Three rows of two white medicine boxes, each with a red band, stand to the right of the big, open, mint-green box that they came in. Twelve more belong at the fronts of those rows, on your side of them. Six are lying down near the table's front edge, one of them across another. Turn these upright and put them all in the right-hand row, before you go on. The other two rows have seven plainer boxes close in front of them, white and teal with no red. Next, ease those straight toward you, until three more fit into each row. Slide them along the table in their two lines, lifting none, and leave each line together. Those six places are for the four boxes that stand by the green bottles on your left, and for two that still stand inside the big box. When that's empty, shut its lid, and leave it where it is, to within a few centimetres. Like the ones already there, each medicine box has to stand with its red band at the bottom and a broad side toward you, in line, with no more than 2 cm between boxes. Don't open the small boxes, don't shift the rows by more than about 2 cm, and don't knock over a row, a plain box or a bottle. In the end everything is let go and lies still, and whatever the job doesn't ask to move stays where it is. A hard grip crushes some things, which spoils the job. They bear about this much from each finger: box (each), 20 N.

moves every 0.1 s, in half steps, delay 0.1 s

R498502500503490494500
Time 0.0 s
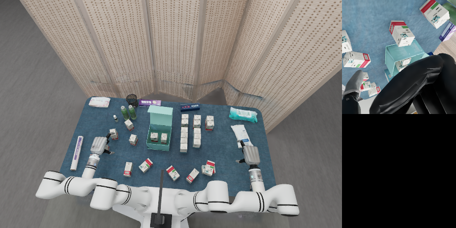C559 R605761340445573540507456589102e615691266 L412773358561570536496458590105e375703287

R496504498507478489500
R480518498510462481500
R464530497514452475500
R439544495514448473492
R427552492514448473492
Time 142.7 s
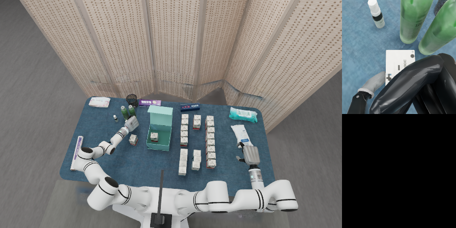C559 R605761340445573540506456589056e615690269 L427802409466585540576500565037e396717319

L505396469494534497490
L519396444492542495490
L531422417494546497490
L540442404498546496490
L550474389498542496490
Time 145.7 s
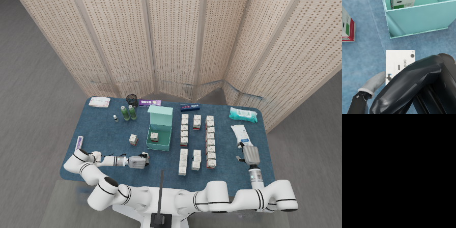C559 R605761340445573540506456589056e615690269 L457806343521584550595496468037e392717316

L500506498498500500526
L500502498498500500514
L500502500500500500505
hold
hold
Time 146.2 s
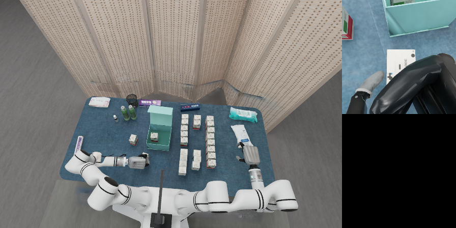C559 R605761340445573540506456589056e615691269 L457807343521584550595495468049e392718316

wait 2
R478510496500498498500 L500492500
R457518490502494496500 L500484500
R414530486509476485500 L498462502
R392540485513462471500 L496444504
R371542489510458473500 L495452507493486489500
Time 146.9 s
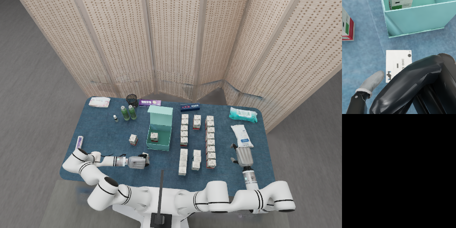C559 R591767337450579536486452586056e615696270 L458800342522584549594495468049e390715315

R367538496506462475500e497540506 L491470509484472477500
R362534502500468480505e495532508 L479476508477462470500
R362532504498472482505 L471470511475458466500
R360528508497472484500 L457468516475456466500
R360526510495472486500 L448466521475456466500
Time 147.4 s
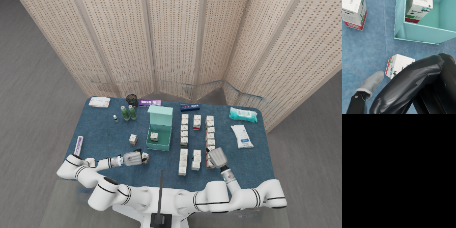C559 R561775338459588526455456578056e613706273 L453793344528587541595470498049e386715308

R361524514493476489500 L434464524475456466500
R361524514491478489500e481550530 L428460524475456466500
R359522515487476491500e475554530 L422460527477456468500
R359520517487476491500 L416458530477456468500
R359518519485478491500 L416460530475456466500
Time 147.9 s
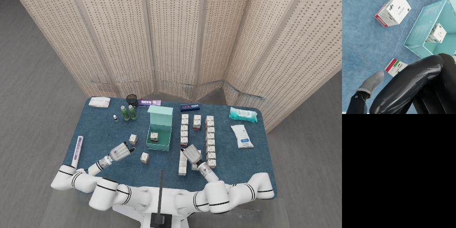C559 R524783343470595511432471567056e606718287 L434783351542585532571447547049e380715296

R355518515481478494500 L418462529475456466500
R355516515480476496500 L426466525477456468500
R357518515478474498500e411516606 L434470522475456470500
R361520516476474496500e401496605 L445476517473456468500
R361520514472472498500 L453480516473458468500
